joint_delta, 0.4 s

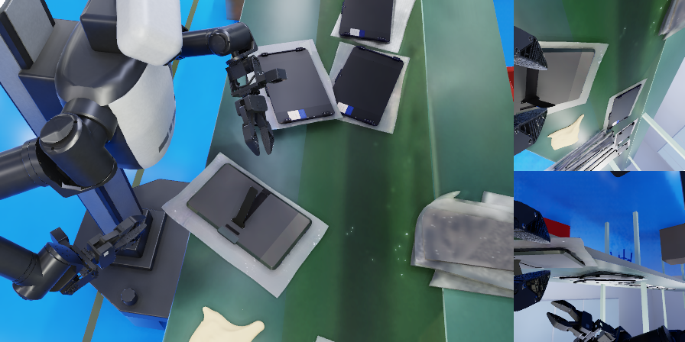R joints 72 -22 -11 -108 118 -30 -58, 3 -152 62, 54 81 -23, 13 19 97, 35. L joints 17 23 11 -136 56 73 -20, 317 70 161, 36 -82 -45, -52 -58 63, 49. Camera 404 -660 1242, -7 52 -85, 99 14 0

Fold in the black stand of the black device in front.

R410503549610529524423499 L500500500500500500500499
